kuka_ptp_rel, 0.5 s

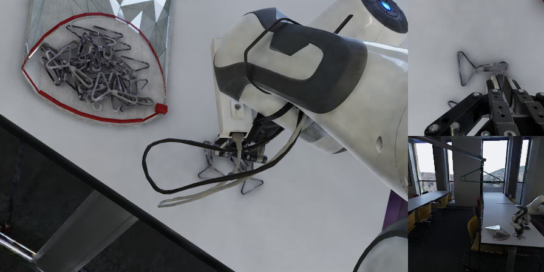R joints -14 48 -12 -92 15 139 66, 622 -288 15, 0 0 -100, 99 -17 0, 12. Camera 302 210 696, 38 -52 -76, -22 -85 47

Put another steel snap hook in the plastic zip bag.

PTP_REL {A1 0.56, A2 -2.37, A3 -0.79, A4 -0.60, A5 -0.24, A6 -1.84, A7 0.09}
GRIP(0.0)
